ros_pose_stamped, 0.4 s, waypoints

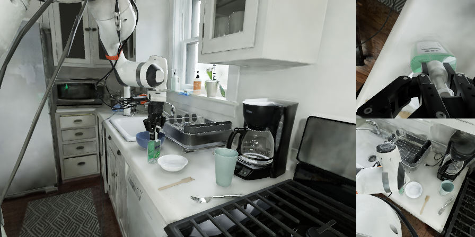R 628 47 130, -2 2 -100, 100 -3 -2, 27. Camera -69 -463 408, 85 48 -22, 50 -87 4
pose: {position: {x: 0.6280, y: 0.0473, z: 0.1303}, orientation: {x: -0.719, y: -0.695, z: 0.001, w: 0.016}}
gripper: {position: 0.0268}

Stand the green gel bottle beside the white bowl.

pose: {position: {x: 0.6353, y: 0.0411, z: 0.1243}, orientation: {x: -0.717, y: -0.697, z: 0.000, w: 0.002}}
gripper: {position: 0.0000}
